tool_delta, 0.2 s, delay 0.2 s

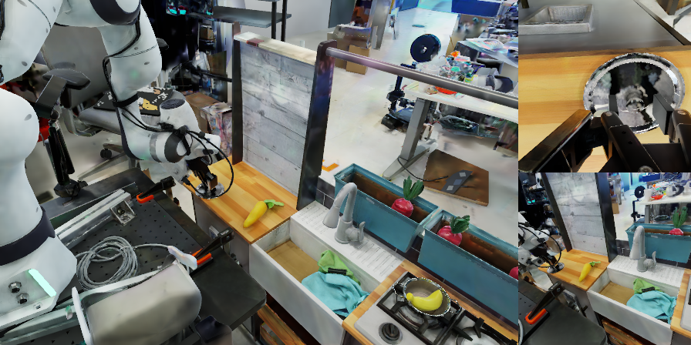R -170 725 914, 19 97 16, -63 -1 78, 35. Camera 743, 0 59 81, 100 0 0

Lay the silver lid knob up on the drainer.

R501499498501500500465
